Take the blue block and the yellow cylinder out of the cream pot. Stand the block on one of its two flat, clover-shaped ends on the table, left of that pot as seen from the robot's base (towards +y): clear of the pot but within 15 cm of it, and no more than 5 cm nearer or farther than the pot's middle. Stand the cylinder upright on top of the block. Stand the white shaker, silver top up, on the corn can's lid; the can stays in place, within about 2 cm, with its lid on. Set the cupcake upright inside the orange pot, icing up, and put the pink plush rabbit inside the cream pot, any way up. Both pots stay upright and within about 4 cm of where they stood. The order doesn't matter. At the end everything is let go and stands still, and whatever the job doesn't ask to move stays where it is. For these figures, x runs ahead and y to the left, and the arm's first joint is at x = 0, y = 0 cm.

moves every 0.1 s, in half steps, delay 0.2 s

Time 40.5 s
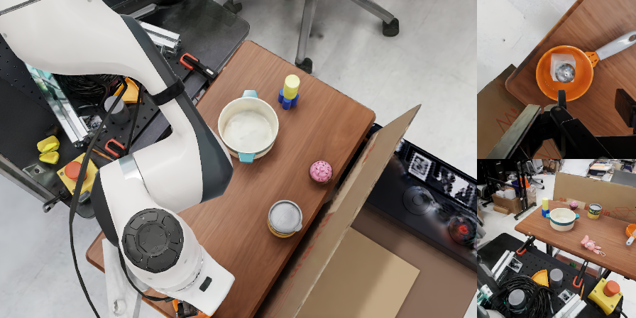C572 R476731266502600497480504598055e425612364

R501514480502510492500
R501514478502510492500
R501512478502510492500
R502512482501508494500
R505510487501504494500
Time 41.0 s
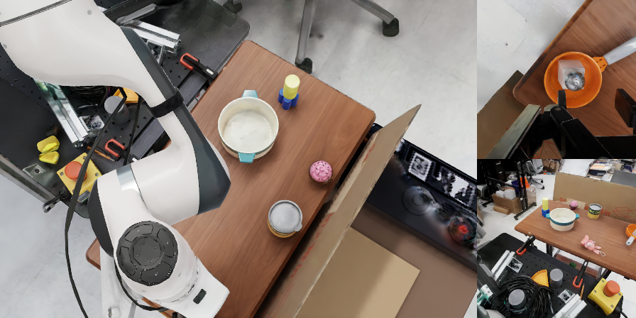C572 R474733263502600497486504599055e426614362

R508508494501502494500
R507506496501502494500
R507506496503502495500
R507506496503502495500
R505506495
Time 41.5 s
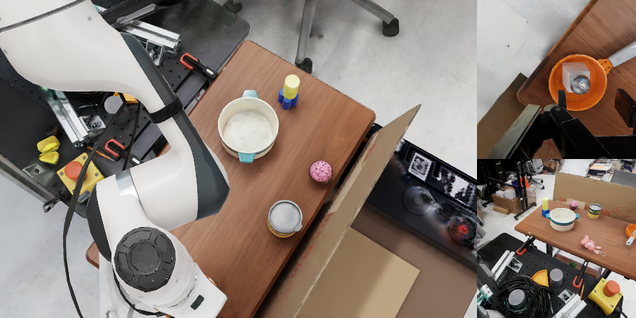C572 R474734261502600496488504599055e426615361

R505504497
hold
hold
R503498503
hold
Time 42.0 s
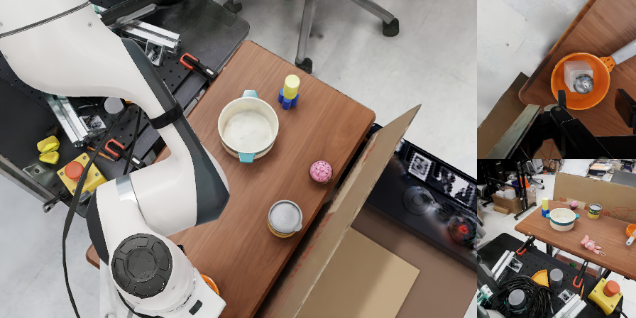C572 R474734260504600497490503599055e426616360

hold
hold
hold
R492508500494502492500
R486516497487504485500
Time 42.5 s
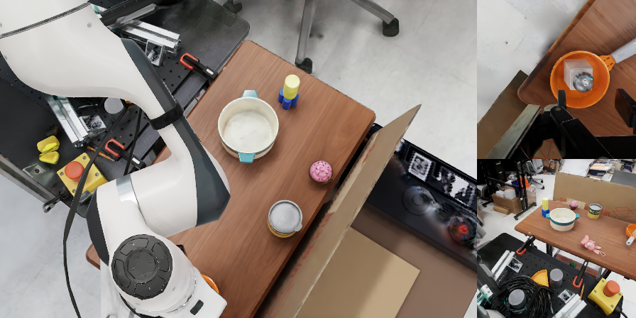C572 R475734260504600498488503599055e426616359

R489544493487504485500
R491568496492502490500
R498574500495502497500
R505574497
R507560498
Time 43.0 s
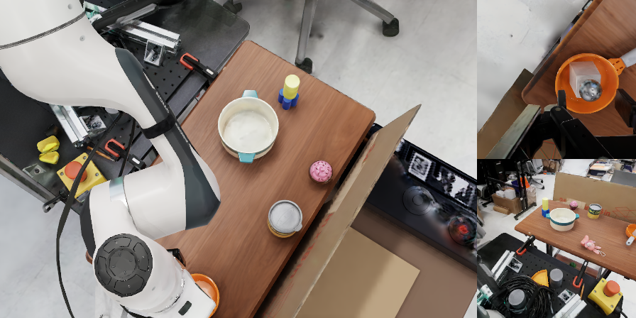C572 R474740259511599495490506599055e425617358

R504544499
R503524497494500499500
R501510494494500499500
R501502494495500497500
R501500494
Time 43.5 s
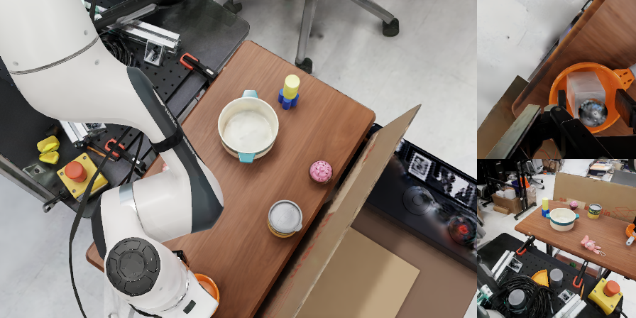C572 R474750260510599495490506599055e427621355

R501500494
R499500496
R500502498496500499460
R498502501498500500460
R497504503498500501460
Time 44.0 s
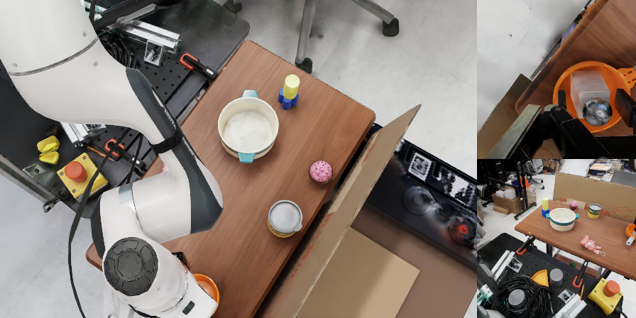C572 R475749259512599493490508599053e427622355

R497502505500500502460
R497502505500500502468
R497500505500500502471
R497500505500500502471
R497500505500500502471
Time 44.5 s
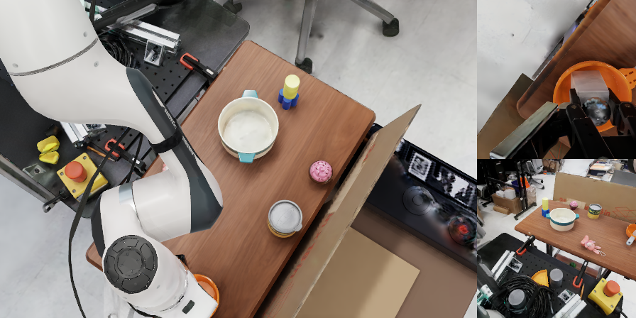C572 R475750258512599492490509599030e427622355

R497500505
R497500505
R497500505
R497500503
R496478507
R494454507
R499414514
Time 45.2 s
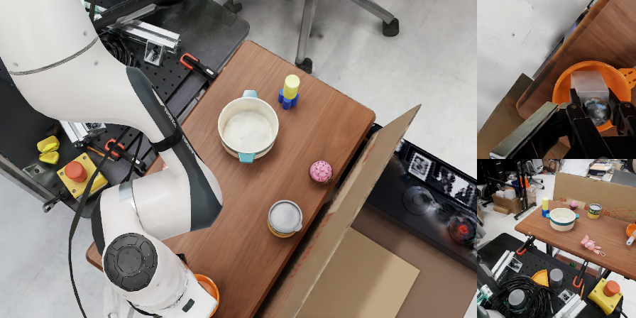C572 R475750259512599492490509599030e427621355

R501376521503498503490
R520376538505498505490
R537392550505500505490
R548418557504500507490
R557452561504500507490
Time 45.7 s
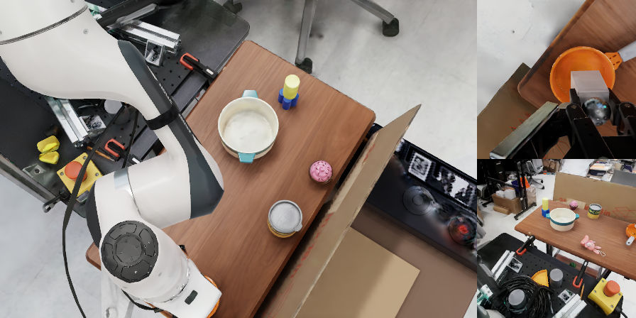C572 R477737262511599493487509599030e425615360

R561472560506502510490
R562484556504502509490
R565488555504502507490
R566486551504500507490
R566486549504500507490
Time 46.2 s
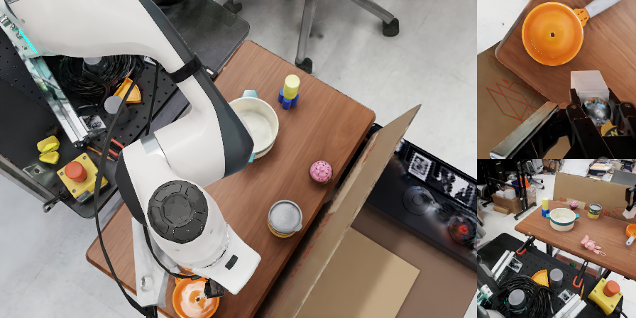C572 R490730274508600495484506599030e427611367

R571486548504502507490
R575484547504502507490
R578484544502502507490
R579488540502500507490
R574494533502502507490
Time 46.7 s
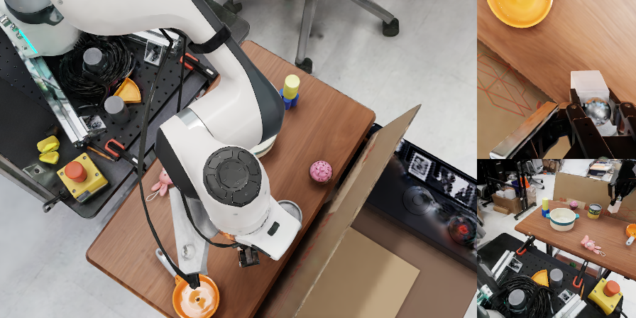C572 R502730287505600498481503598030e431611371

R567498523502502507490
R559500512502502507490
R545500501501504506490
R536504495501504504490
R531508491501504504490
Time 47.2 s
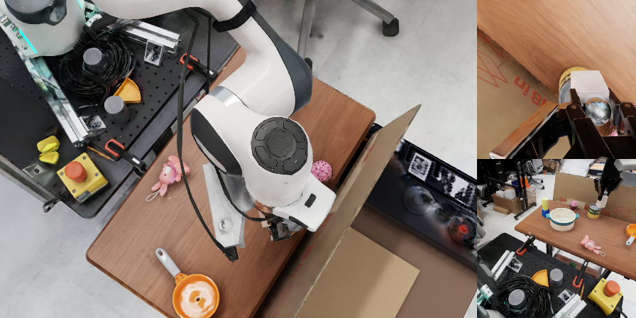C572 R513731297503600499479501598030e435612373

R527508490
R527508490501504504490
R527506490
R527506490
R527504490
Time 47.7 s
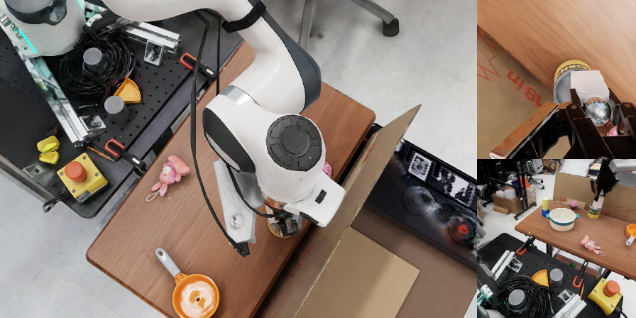C572 R516733299502600500478500598030e437614373

R525502490
R522498485
R519496482
R517494481
R517492481
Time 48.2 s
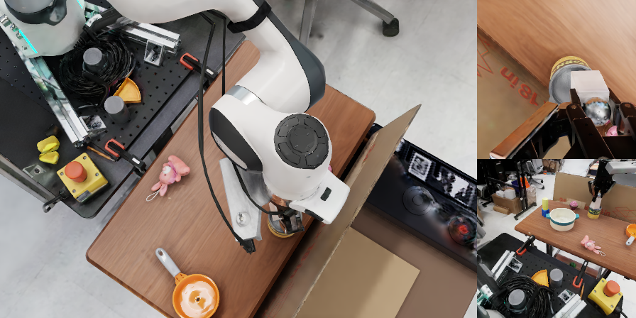C572 R518735301501600500478500598030e439615373

R515492481
R515492481
R514492483
R514492485
R509494490
R504496493
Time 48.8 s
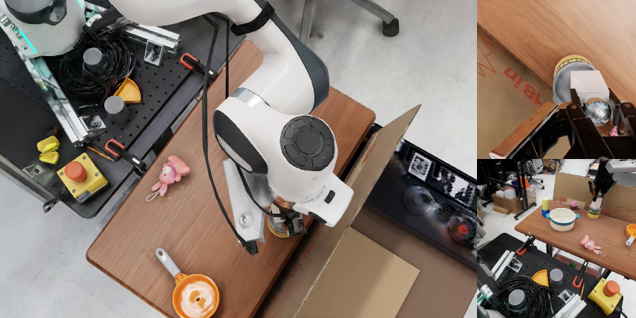C572 R519735299500600500480500598030e440616372

hold
hold
hold
R499498504
R499498504
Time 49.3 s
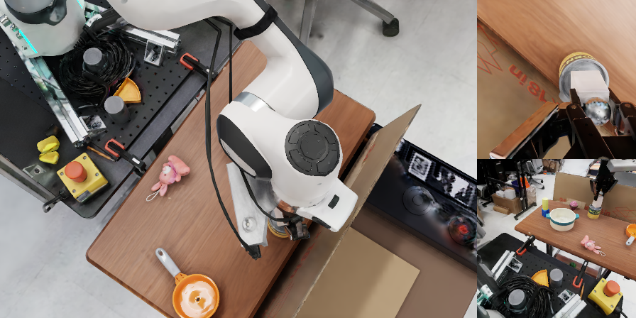C572 R520735298500600500481500598030e440618371

R499498504
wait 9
R500504502
R504508501
R506510499
R506516501
R504520501
R502522500
R502524500
R502520500
R504516499
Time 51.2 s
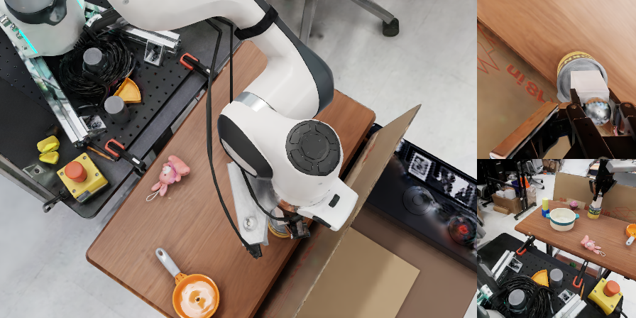C572 R521736298500600501480499598030e440618371

R505514497
R505512497
R505512497
R505512497
R507512498
R507512498
R505512497
R502506499
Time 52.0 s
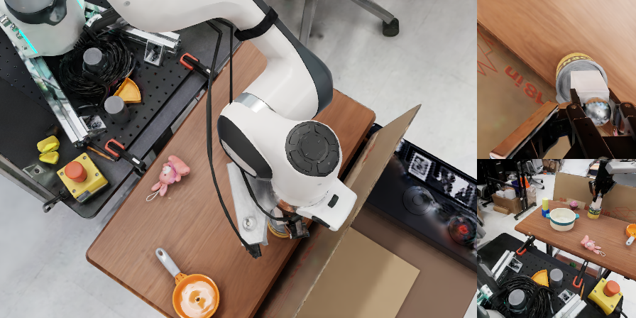C572 R520737299500600501480499598030e441618371

hold
hold
hold
R500500500500500500533
R500500500500500500533
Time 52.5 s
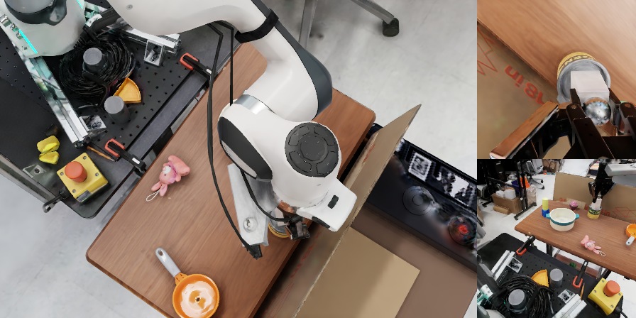C572 R521738298500600500480500598030e441619371

R500500500500500500533
R500498500500500500524
R500496500500500500515
R500496500500500500506
hold
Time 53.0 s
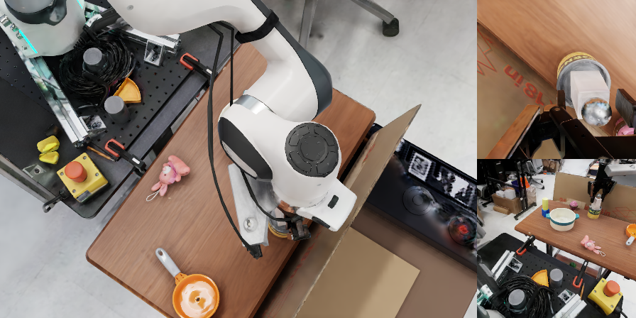C572 R521738298500600500480500598056e441619371

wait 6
R498470501
R495446503
R481408512502494500506
R462380522501486502506
R434402533503478505500
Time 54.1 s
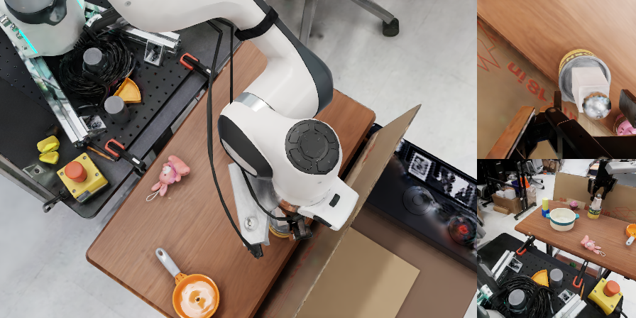C572 R522735298501600499480501598063e440617371

R407438543503472505500
R387478549503470505500
R403502542503476505500
R406514541501476502500
R410520540500474500500
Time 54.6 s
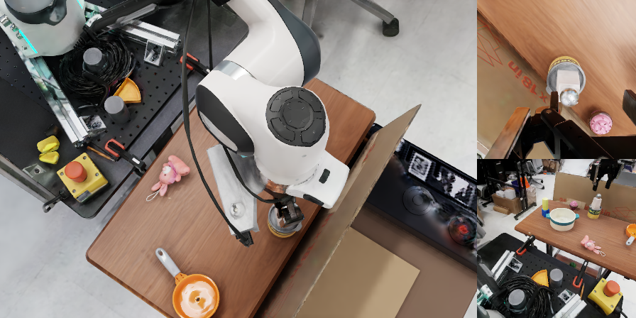C572 R513721302500600500469500595069e431608377

R403524542500470498500
R419516536500476498500
R417514537500474498500
R414514539500472498500
R408518541499470498500
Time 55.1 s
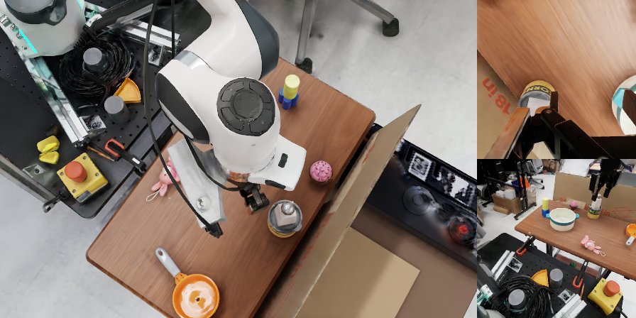C572 R498725308499600501457499590069e424602381

R424514535499476498500
R421514536498474500500
R419514538498472500500
R410518540499470498500
R424512531499476498500
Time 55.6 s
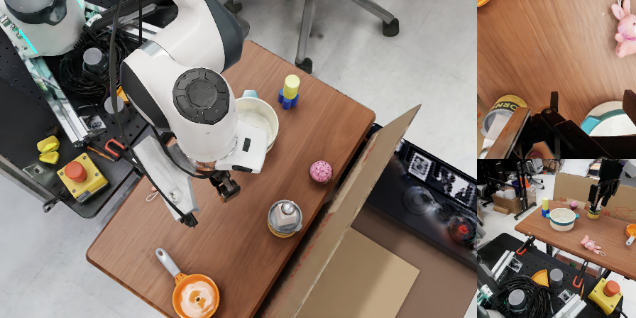C572 R486728313499600501446499584069e417598385

R424520531499474498500
R429526528499474498500
R431532528498474500500
R437530524498476500500
R451520517498482500500
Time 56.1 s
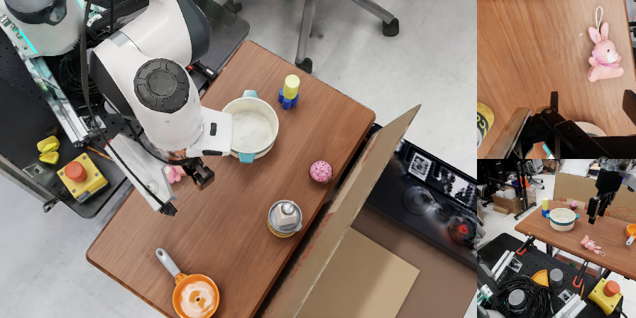C572 R472733319499600501433499575069e411595389

R465518510499488498500
R474518504499492498500
R479520501499494498500
R482520500
R484522498
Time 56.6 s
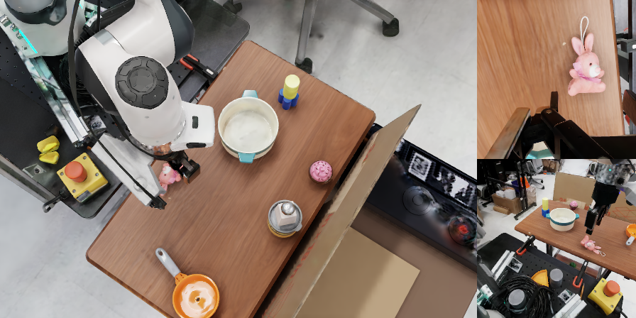C572 R466738322499600501428499570069e410595389

R486522497
R487524495
R489526495
R489522493
R492516492
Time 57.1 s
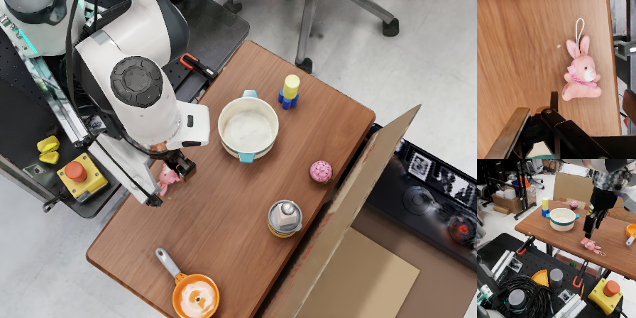C572 R464741323499600500428499569069e410595389

R494512492
R496508493
R496506493
R496506493
R496506493
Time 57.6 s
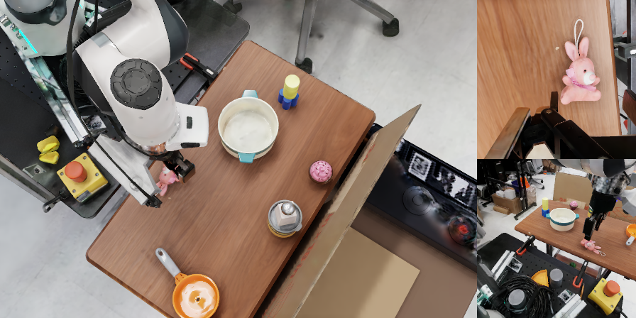C572 R463743323499600500428499569069e411595388

R499506496
hold
hold
R504500501
R504498501
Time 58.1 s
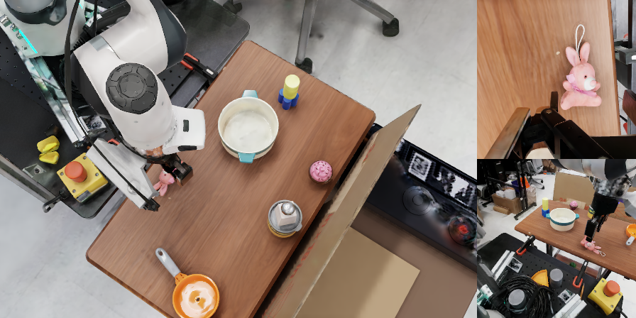C572 R462744322500600500427500568069e411596387

R504498501
R504498501
R504498501
hold
hold
hold
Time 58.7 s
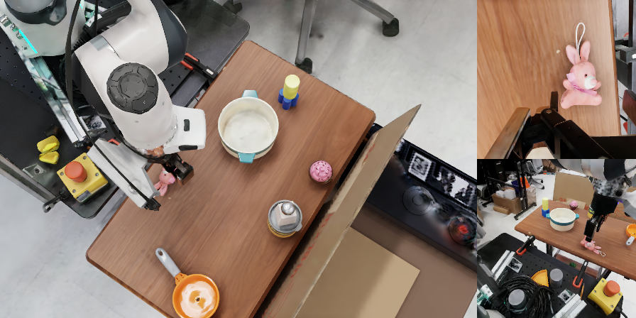C572 R463744323500600500427500568069e411596387

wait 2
R501526494500506500500
R504554493500514502500
R502572492500512502500
R501584496501510502500
R502572499501506502500
R502558500
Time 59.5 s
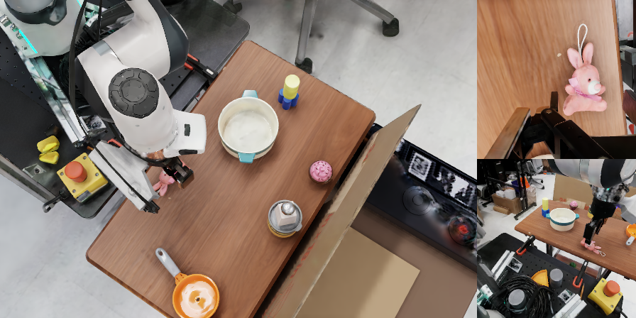C572 R463749322500600500429500570069e414597384

R502536499
R502518499
R503508497
R502502499
R502502499
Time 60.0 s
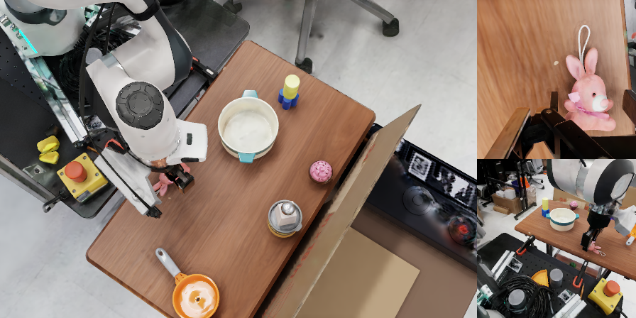C572 R462757322499600501430499571069e419601378

R502504500
R502504500500504500460
R502504500500504500460
R502504500500502500460
R500502500500502500460
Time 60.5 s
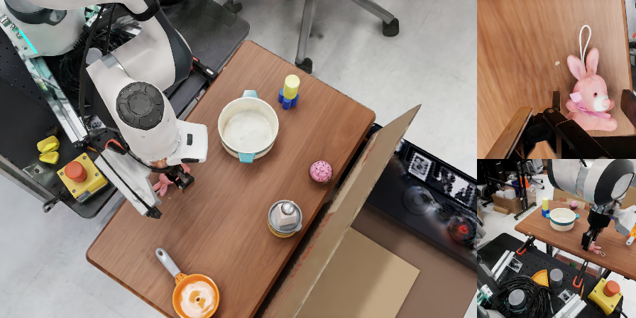C572 R463757322500600501430499572061e419601378

R500502500500500500460
R500500500500500500460
R500500500500500500460
R500500500500500500460
R500500500500500500460
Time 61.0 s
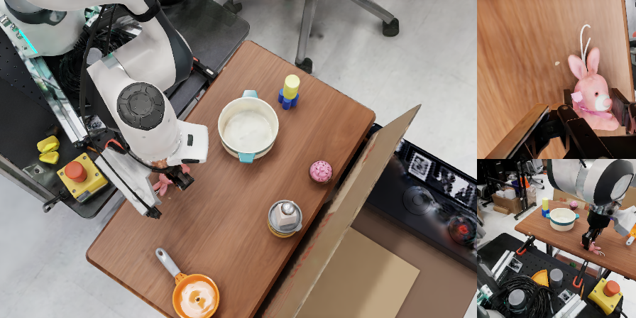C572 R463757322500600501431499572044e419601378

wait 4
R498474501
R497450503
R498412510500512500490
R498380518501524502490
R515370532501536502490
R534370545500542502490
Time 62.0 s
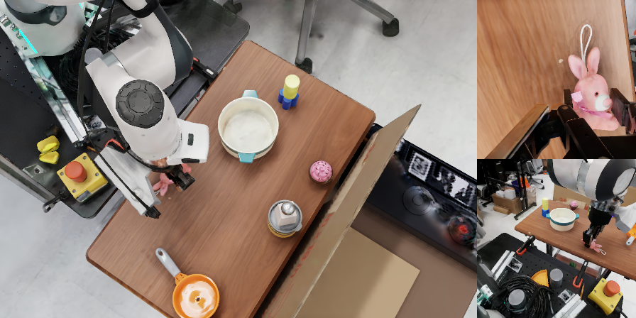C572 R464753322500600500433500575044e417600381

R554402557500544502490
R565434561501542504490
R557462555501536504490
R560480548502534507490
R562490542501536506490
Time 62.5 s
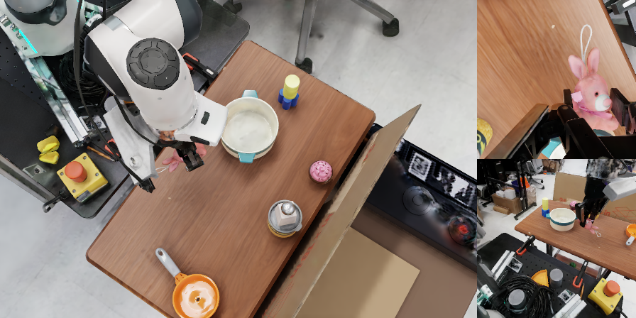C572 R474735328502600500456501590044e410594392

R557494535501532506490
R565498537501534506490
R569500538502536507490
R564500532502532509490
R565504530502532509490
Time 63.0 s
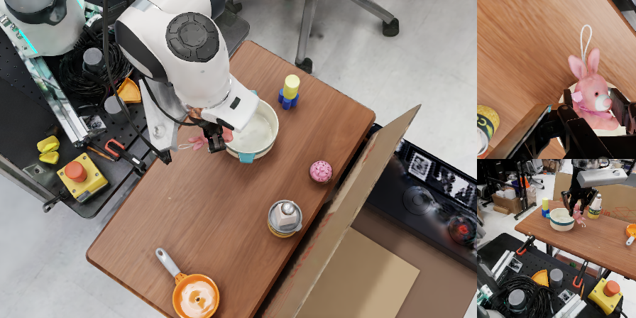C572 R487733336503600500478501598044e413595393

R559506527500530508490
R553508525500528508490
R544508521500522508490
R531512516500518508490
R522514510498512508490
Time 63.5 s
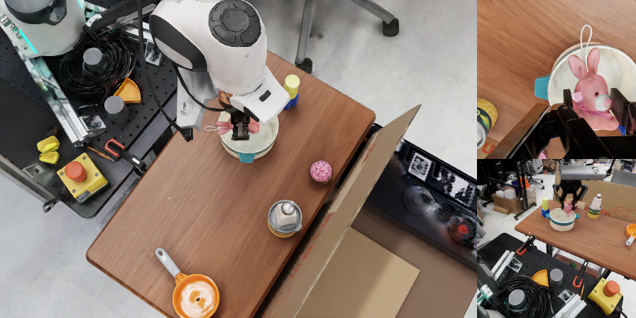C572 R500734342503600501499499600044e419597392

R513516507498510508490
R509514506499506506490
R509514504499506506490
R509512504499504506490
R511512505497504505490
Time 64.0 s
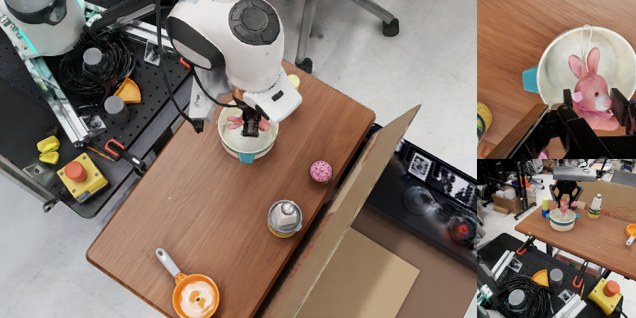C572 R505737345502600502508498600044e423599390

R511510505497504503490
R508506502
hold
hold
hold
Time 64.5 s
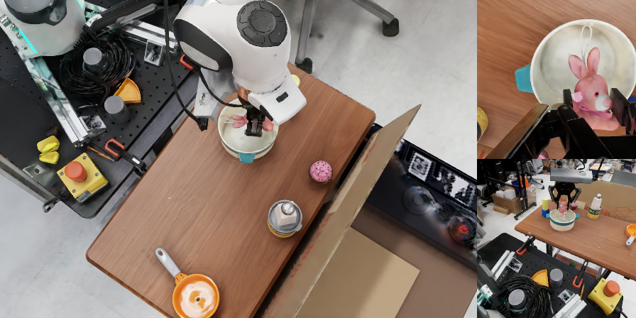C572 R507739346501600502512498599044e425600389

hold
hold
R496500499
R495500497
R495500497
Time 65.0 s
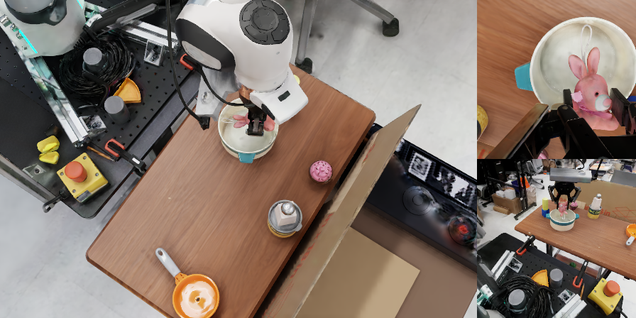C572 R507739346501600501511499599044e426600389

R495500497
hold
hold
hold
hold
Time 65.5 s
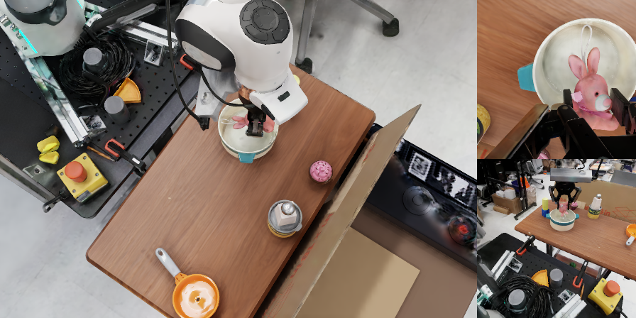C572 R507739345500600500511500599044e426600389

R502530500
R505558497
R507568496
R508574494
R510568492
R508554494
R507540496
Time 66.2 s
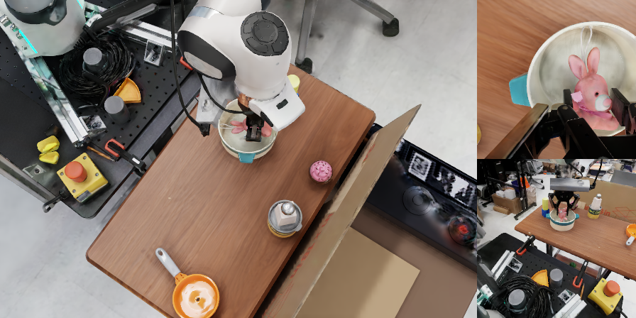C572 R506748346499600501511499599044e430603387

R507522496
R507510496
R510502494
R510498494
R509498496499500498515
